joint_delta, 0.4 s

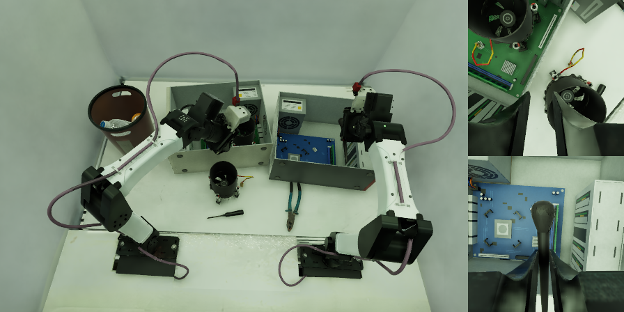R joints -5 78 76 -46 -4 -3, 352 -321 240, 68 2 -74, 1 -100 -1, 12. L joints -35 87 81 -47 12 13, 296 64 217, 36 -51 -78, -80 -60 3, 25. Camera -170 11 990, 48 3 -88, 6 -100 0

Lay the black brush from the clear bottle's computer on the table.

R629434438488574582488 L566590589491463469501
